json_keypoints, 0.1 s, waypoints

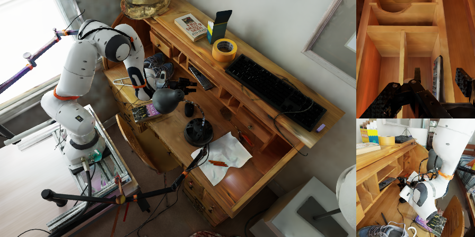R 638 -32 353, 80 -59 -1, -1 1 -100, 53. Camera 85 -674 1446, 28 42 -86, 83 -56 0
{"arm": {"points": [541.6, 39.7, 354.3, 638.3, -31.9, 389.9, 637.8, -31.5, 316.8]}}

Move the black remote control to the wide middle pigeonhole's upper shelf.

{"arm": {"points": [588.8, 5.8, 351.6, 685.6, -66.2, 385.7, 684.3, -65.6, 312.9]}}
